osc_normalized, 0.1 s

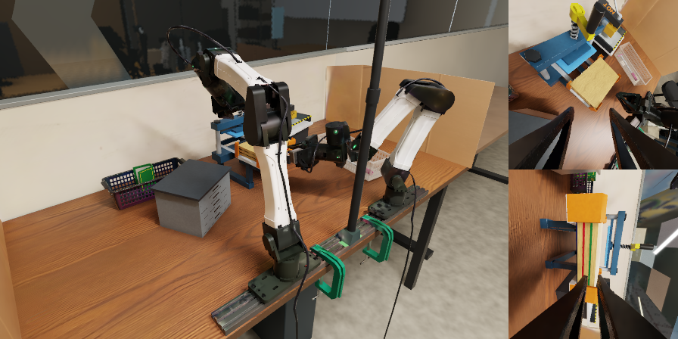R 307 -58 180, 95 27 -17, 17 5 98, 14. L 392 100 321, 27 -65 -71, -66 -66 36, 50. Camera -414 679 646, 69 -55 -47, -62 -78 -1

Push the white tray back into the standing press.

[0.010, -0.050, -0.015, -0.008, 0.019, 0.004, 0.85, 0.000, 0.000, 0.000, 0.000, 0.000, 0.000, -0.09]
